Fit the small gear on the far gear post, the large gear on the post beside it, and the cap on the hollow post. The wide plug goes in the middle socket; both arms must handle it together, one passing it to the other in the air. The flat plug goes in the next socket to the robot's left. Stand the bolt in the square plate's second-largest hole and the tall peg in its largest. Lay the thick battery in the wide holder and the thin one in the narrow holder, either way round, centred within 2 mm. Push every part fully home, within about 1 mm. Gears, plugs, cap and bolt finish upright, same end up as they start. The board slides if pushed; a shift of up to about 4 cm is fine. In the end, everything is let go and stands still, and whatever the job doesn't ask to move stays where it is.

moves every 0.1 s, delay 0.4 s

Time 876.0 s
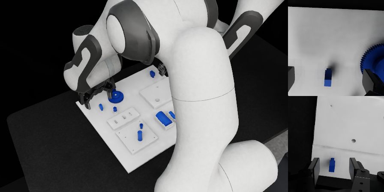C547 R517702469473592530428501431040e602571405 L453717441501600501582498557085e507580369

R495515506501503501500 L504495495
R494515505500503501500e481513494 L502494497
R493515504500503501500e480513493 L501495498
R493514504 L500497499
R494511504
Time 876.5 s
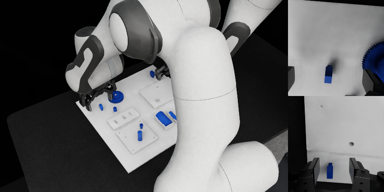C547 R516707470473591531425500434040e594575403 L455717439500600500580500560085e508579369

R496508506
R497506507 L499502500
R497504507 L499502500
R496504505 L499502500
R497504502 L499502500
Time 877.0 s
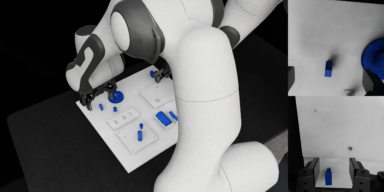C547 R515710469473591531423499436040e591577402 L455716439500600501580499560085e509578368

R498503500 L499502500
L499502500
L499502500
L499502500
R501498500 L499502500
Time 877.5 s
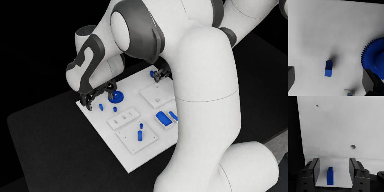C547 R514711471473591532424500435040e590578402 L455716439500600501580499560085e509578368

L499502500
L499502501
hold
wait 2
L499499502
L499499502
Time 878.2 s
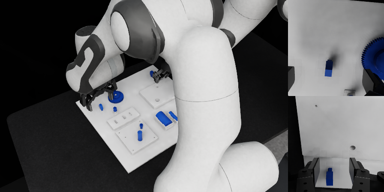C547 R514711471473591532424500435040e589579402 L455716439500600500580499560085e509578368

L499499502
L499499502
hold
hold
hold
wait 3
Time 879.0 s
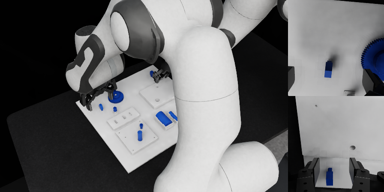C547 R514711471473591532424500435040e589578402 L455716439500600501580499560085e509578368

hold
R501501499
R499501505503500502494 L499500499500500500460
R497502511505500505494 L499500499500500500460
R494504518509500509495 L500494499500500501460
R493509522512501511500 L502488498500500501460
R493516522512501509500 L509483490498500501460
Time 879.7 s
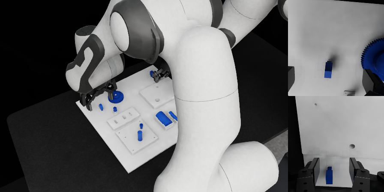C547 R513710472472590533424500435037e589579402 L455716439501600500580499560076e509578368

R492522519510501507500 L517479481495500502460
R490523514507500504500e477528509 L527479470492499503471
R488519512505500502500e482524510 L533481464491499504486
R486515510503499501500 L536484464492498504491
R485512509 L533489466493498503491
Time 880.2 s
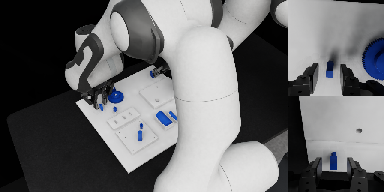C547 R512710477463582543423498436034e586582403 L455715438500600498581501558014e510577367

R488510509 L528492470495498503491
R491510510 L523494473496498502491
R491510508 L519495477497498502491
R491511507 L516495480497497502491
R491510506 L513494485498497501491
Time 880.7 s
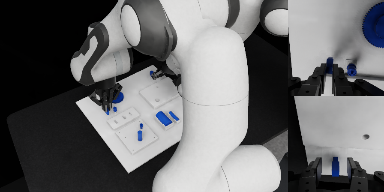C547 R511714479462581545424500436034e582587404 L464712428495599486582512556009e515573363

R491510505 L513495487499497501491
R492509505 L512497487
R492509505 L513499486499498502491
R493508505 L514502484499498502491
R495506504 L514502485499497501491
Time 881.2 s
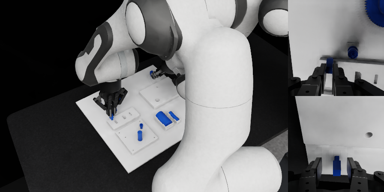C547 R510714480462581545424500436034e581588405 L467713425495598482582514555009e517572362

R497504503 L513502486499497501491
L513502486
R500498499 L513502486
R501497499 L513502486
R501497498 L513502486
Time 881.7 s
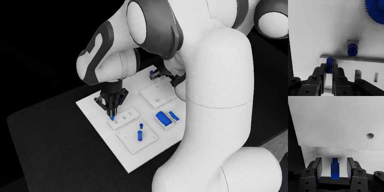C547 R509717481461580546424500435034e580590406 L467713425493598482582516555009e517571362

R501497498 L512502487
R501497498 L510502489
R501497498 L507502491
R501497498 L504501495
R501497498 L501501498
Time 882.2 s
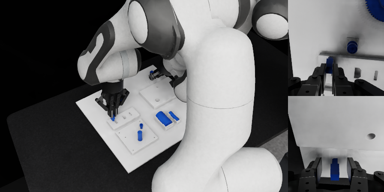C547 R508717482461580546424500435034e580591407 L469713423493598481581517556009e518571362

R502497498
R502498498
R502499498
R503501498
R503501498
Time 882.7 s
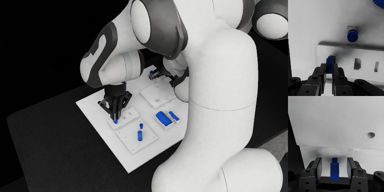C547 R508717482461579546424500435034e580591406 L470713421493598480581517557008e519570360

R503501498
R503501498
R502501498
R501500498
hold
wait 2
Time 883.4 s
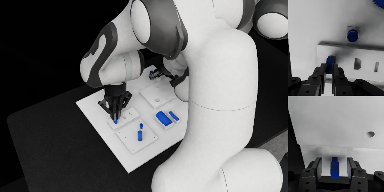C547 R509717481461580546424500435034e580590406 L470713421493598480581517557008e519570360

hold
hold
hold
L500497501496499497491
L501494501491498495491
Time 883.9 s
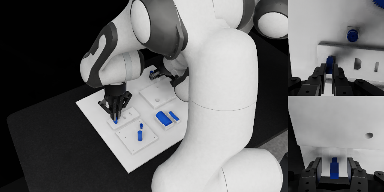C547 R509716481461580546424500435034e580590406 L470713421493598481581517557008e519570361

L501497501491498495491
L499501506493499496491
L496504513497500498491
L496506515
L496505516
L496504516
L496504516
L496504516
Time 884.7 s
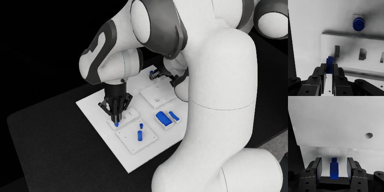C547 R509716481461580546424500435034e580590406 L472713417497596472581519556008e519570361

L496504516
L496504516
L497504515
L500500500500500500491
hold
hold
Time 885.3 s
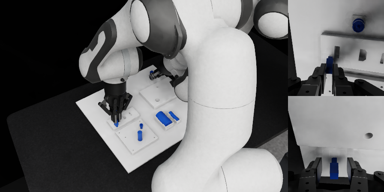C547 R509716481461580546424500435034e580590406 L471713418497596471581520556008e518571362

hold
L500497501
L500495501
L499495504501500499491
L499494507
L499494507502499499491
L498495510
L498495512503499498491
L498495512503499498491
L498495512503499498491
L497495511503499498491
L497495510503500498491
L497496508
L498497504
L498499501
